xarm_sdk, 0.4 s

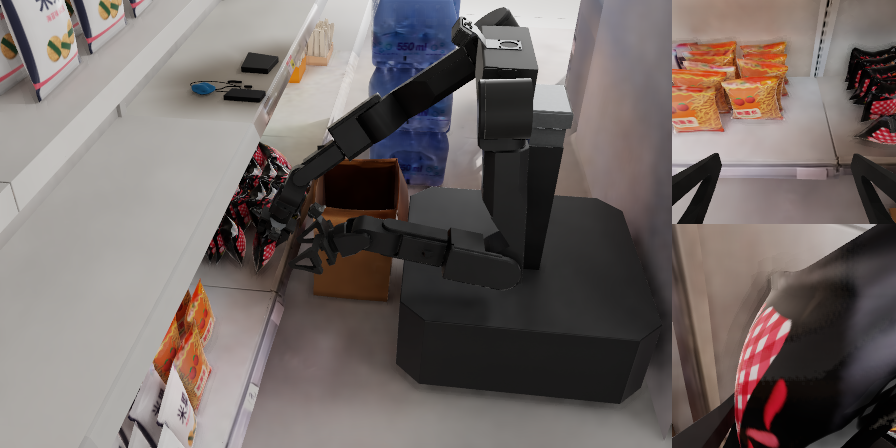R 581 -28 187, 43 12 -90, 90 3 43, 44. L 437 232 363, 91 1 -41, 0 -100 -1, 100. Camera 155 1563 1371, 12 -82 -56, -99 -14 0
right.set_servo_cartesian([581.3, -27.8, 187.2, 154.3, -5.7, 94.4])
right.set_gripper_position(375)
left.set_servo_cartesian([436.5, 231.9, 363.1, -177.9, -66.0, -1.7])
left.set_gripper_position(847)

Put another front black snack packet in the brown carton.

right.set_servo_cartesian([580.6, -27.3, 203.7, 157.3, -5.7, 94.2])
right.set_gripper_position(352)
left.set_servo_cartesian([436.5, 232.9, 365.3, -177.9, -66.0, -1.7])
left.set_gripper_position(845)
